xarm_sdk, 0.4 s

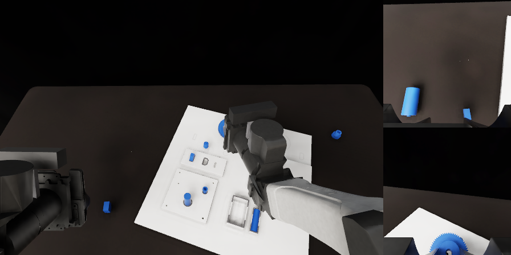R 540 -140 58, 94 20 -26, 21 -98 -1, 30. L 328 207 96, 72 1 -69, 0 -100 -3, 50. Camera 175 -36 559, 59 0 -80, 0 -100 -1
right.set_servo_cartesian([539.8, -139.8, 58.1, -178.2, -74.9, 10.3])
right.set_gripper_position(340)
left.set_servo_cartesian([327.8, 207.4, 95.8, -177.9, -46.1, -1.7])
left.set_gripper_position(571)

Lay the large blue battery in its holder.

right.set_servo_cartesian([539.7, -136.4, 51.5, -179.7, -74.7, 11.7])
right.set_gripper_position(0)
left.set_servo_cartesian([329.9, 253.0, 95.7, -179.8, -46.9, -1.7])
left.set_gripper_position(568)
